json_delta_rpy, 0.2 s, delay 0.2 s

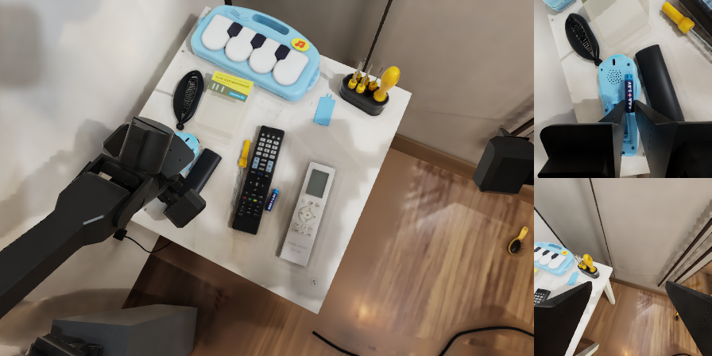R 352 -318 300, 78 -3 -62, -3 -100 1, 86. L 348 196 62, 47 -4 -88, -63 -71 -31, 8. Camera 154 0 762, 26 2 -96, 8 -100 0

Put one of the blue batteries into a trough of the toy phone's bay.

{"left": {"position": {"x": -3.3, "y": 10.1, "z": -0.9}, "rotation": {"roll": 0.1, "pitch": 0.0, "yaw": -0.1}, "grip": 0.00}}
